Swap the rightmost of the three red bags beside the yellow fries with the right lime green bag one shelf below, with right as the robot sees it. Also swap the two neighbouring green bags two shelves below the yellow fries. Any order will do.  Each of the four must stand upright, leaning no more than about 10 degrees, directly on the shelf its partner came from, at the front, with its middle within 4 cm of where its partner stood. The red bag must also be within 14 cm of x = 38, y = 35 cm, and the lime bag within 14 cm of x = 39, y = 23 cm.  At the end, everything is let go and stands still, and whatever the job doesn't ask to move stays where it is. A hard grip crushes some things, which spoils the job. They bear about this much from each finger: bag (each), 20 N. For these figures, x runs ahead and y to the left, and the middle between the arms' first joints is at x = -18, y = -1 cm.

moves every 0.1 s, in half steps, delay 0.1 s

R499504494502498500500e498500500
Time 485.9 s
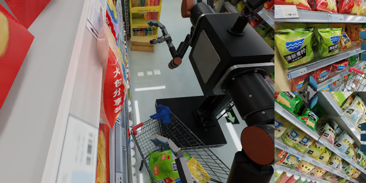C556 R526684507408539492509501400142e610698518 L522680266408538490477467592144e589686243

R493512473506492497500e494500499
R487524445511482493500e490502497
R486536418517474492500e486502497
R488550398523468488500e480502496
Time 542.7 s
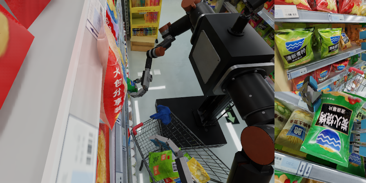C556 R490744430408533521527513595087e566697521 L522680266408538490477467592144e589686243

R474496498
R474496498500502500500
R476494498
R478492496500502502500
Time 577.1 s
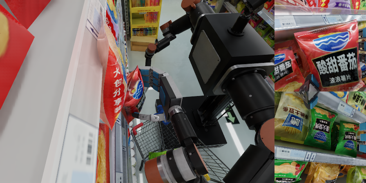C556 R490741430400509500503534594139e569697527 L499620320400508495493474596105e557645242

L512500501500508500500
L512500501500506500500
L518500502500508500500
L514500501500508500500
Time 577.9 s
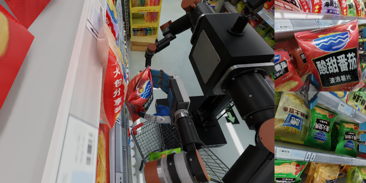C556 R490741430400509500503534594139e569697527 L506620321401508507505474596105e557646242

L508498501500504500500
L510498501500506500500
L510498501e495504510
L508498501500504500500e495506512
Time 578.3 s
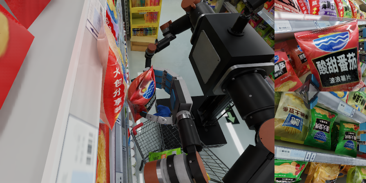C556 R490741430400509500503534594139e569697527 L508619321401508510508474596105e557646242

L506498501
L504498500
L508492501500504500500
L510486501500506500500
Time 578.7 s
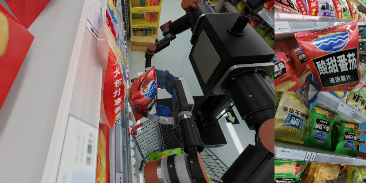C556 R490741430400509500503534594139e569697527 L509619321401508513510474596105e556646243

L508488501
L506490501500502498500
L502494500
hold
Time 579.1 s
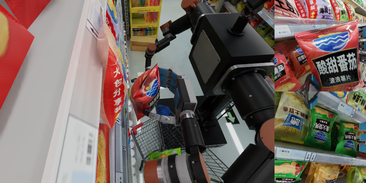C556 R490741430400509500503534594139e569697527 L510616321402509515512473596105e556644244

hold
hold
L500504500e502502498
L498514502500502502500e509506491
L496528502500504504500e518510482
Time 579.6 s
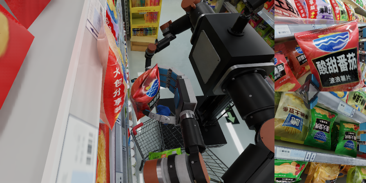C556 R490741430400509500503534594139e569697527 L510617321402508516513473596105e557645242

L494542499500506502500e527514472
L494556495500506502500e536514465
L495568493500504500500e544516458
L495578489500504498500e551514455
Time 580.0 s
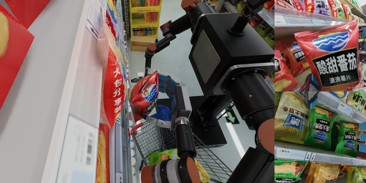C556 R490741430400509500503534594139e569697527 L509628321402505520518473595105e564648235

L498586484502502498500e557512453
L500594478e563508452
L503600472502498496500e565502452
L505600464502494496500e567496454
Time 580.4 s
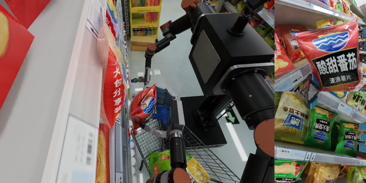C556 R490741430400509500503534594139e569697527 L508647317402504521519471594105e577649226

L510602457501492494500e566492458
L513600453499490494500e564486464
L515594451496488496500e559482468
L519586450496488496500e553480473
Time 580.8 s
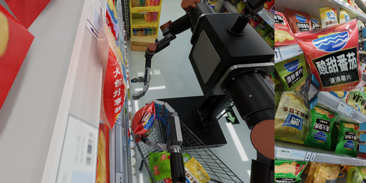C556 R490741430400509500503534594139e569697527 L510667307401506514512471595104e590647218

L519576452496488496500e546480478
L518564458496490496500e536482483
L515548469496494496500e525486488
L510528481496496498500e515492493
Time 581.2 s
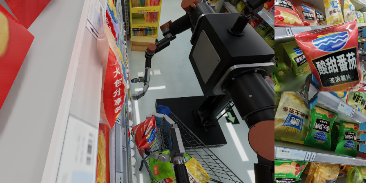C556 R490741430400509500503534594139e569697527 L514680298401509507504473596104e597643214

L505510492e506496497
hold
hold
hold
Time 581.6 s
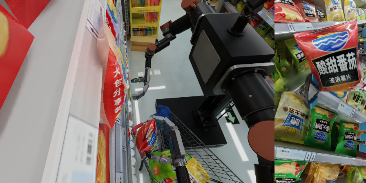C556 R490741430400509500503534594139e569697527 L514682298401509506503474597104e599643213

hold
L496500500500498500500
L492500499500496498500
L486500499500492498500
L482498498500490500500
L480500498498490498500
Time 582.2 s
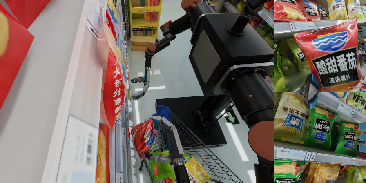C556 R490741430400509500503534594139e569697527 L511681297400509500498474597104e598643213

L478500498498488498500
L476498500500488500500
L478500500500488498500
L478500498498488498500
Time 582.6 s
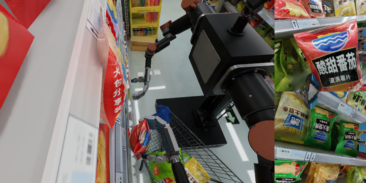C556 R490741430400509500503534594139e569697527 L506682297401511491488475596104e597644214

L478498498498488498500
L478498498500488498500
L478498500500488500500
L476500500498486498500
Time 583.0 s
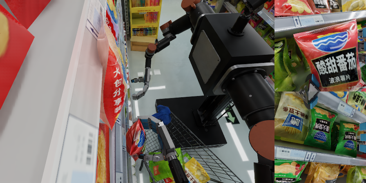C556 R490741430400509500503534594139e569697527 L501681296403512481479476595104e595644215

L476500498498488498500
L478498498500488500500
L478498498500488498500
L478498500498488498500
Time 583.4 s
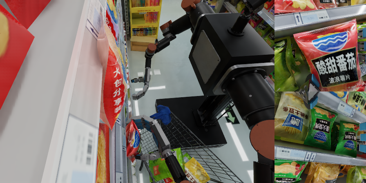C556 R490741430400509500503534594139e569697527 L496682295405514472469477592104e593645216

L478498500498488500500
L486498501500494500500
L488500501500494498500
L486500501500490498500
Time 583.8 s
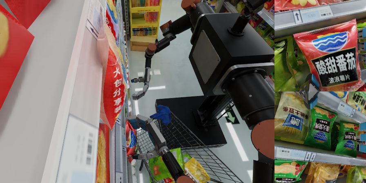C556 R490741430400509500503534594139e569697527 L493681295408515465462478590104e590645217

L486498501498490498500
L486500501498492498500
L486498501500492500500
L490500501500492498500
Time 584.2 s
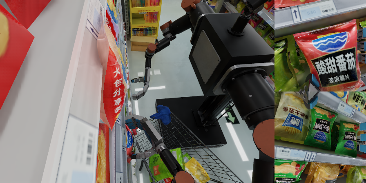C556 R490741430400509500503534594139e569697527 L490681295411516458455479587104e588644218

L490500501500492498500
L492498501
L494498501500496498500
L494500501500494498500
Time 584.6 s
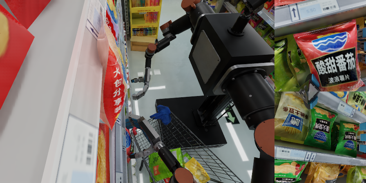C556 R490741430400509500503534594139e569697527 L488681295413518454451480585104e586644219

L492500501500494500500
L494502501
L494500501500496498500e490486503
L494500501e490484503
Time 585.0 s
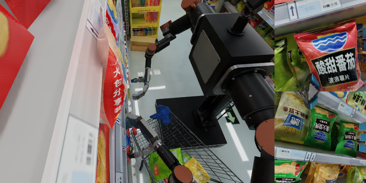C556 R490741430400509500503534594139e569697527 L486682295415519450447480583104e584643219

L496498502
L498502500500498500500
L498504500
L498504502500498498500
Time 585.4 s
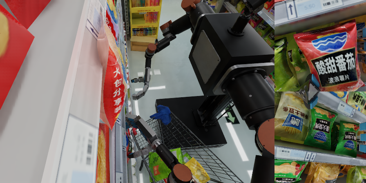C556 R490741430400509500503534594139e569697527 L486682295416519450446480582104e583641220

L496504500
L496502500498498500500
L496502500
L498500502
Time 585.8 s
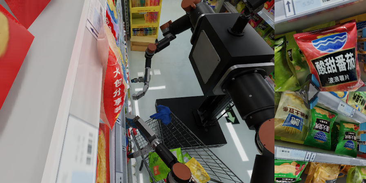C556 R490741430400509500503534594139e569697527 L485683295417519448445481581104e582641220

L500504502
L500504500
L498504500
hold
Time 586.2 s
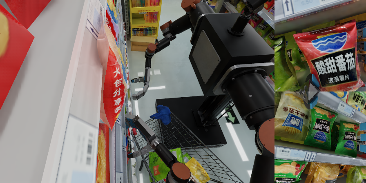C556 R490741430400509500503534594139e569697527 L485683295417519448445481581104e582641220

hold
hold
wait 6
L500500498500498500513
L502500496500498500513
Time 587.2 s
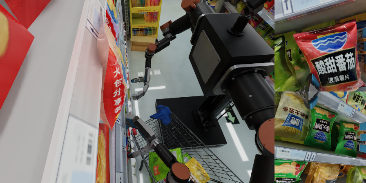C556 R490741430400509500503534594139e569697527 L485683295417520447444481581108e582641220

L503500492500500500514
L503500488500500500510
L505500486500500500513
L506500484500500500510
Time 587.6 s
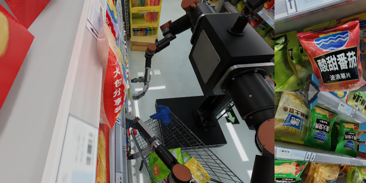C556 R490741430400509500503534594139e569697527 L486683293417519448445481581125e584641219

L507500487500498500513
L507500489500498500509
L511500493500500500507
L516500498500500500505
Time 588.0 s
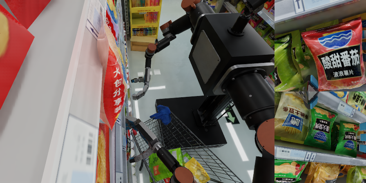C556 R490741430400509500503534594139e569697527 L487683291417520448445481581137e586641218

L520500502
L522502504
L522502506
L522500506
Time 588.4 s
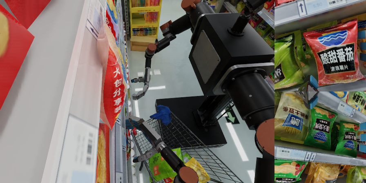C556 R490741430400509500503534594139e569697527 L492683292417519448444481581139e589641217

L514500503
L512498503504508504500
L514498505505514507500
L512504501504506502500
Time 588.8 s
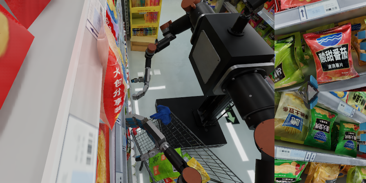C556 R490741430400509500503534594139e569697527 L495683294413518453450478584140e592643216

L510500501505514507500
L512498503507524513500
L508504497505514507500
L508502499506514505500
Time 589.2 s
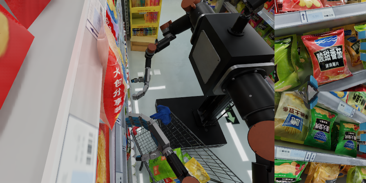C556 R490741430400509500503534594139e569697527 L497682294408514464462472588140e596648215

L508498501507520509500
L506500499505518509500
L508498501505518509500
L512494501507522509500
